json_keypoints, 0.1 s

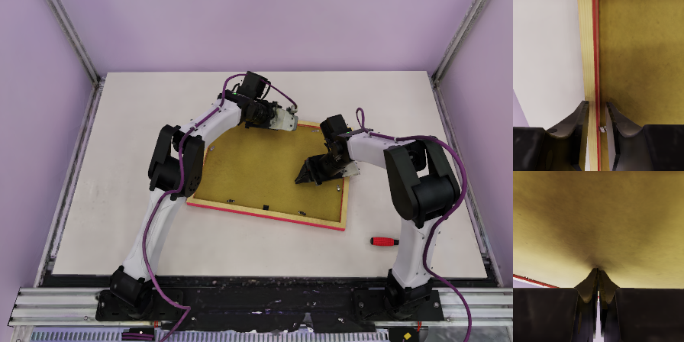R 340 -96 24, 11 36 -93, -93 -28 -22, 0. L 550 10 34, 39 -46 -80, -84 17 -51, 19. Camera -178 16 968, 50 1 -86, 0 -100 -1
{"right": {"points": [326.0, -139.2, 134.8, 349.0, -93.0, 26.0, 330.3, -98.6, 21.5]}, "left": {"points": [503.4, 65.3, 129.0, 534.2, 13.1, 23.6, 566.7, 6.6, 43.4]}}

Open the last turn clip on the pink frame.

{"right": {"points": [317.6, -144.2, 118.0, 334.8, -108.4, 4.3, 315.9, -114.4, 1.3]}, "left": {"points": [515.1, 76.3, 123.7, 547.7, 24.9, 18.4, 580.8, 18.8, 39.0]}}
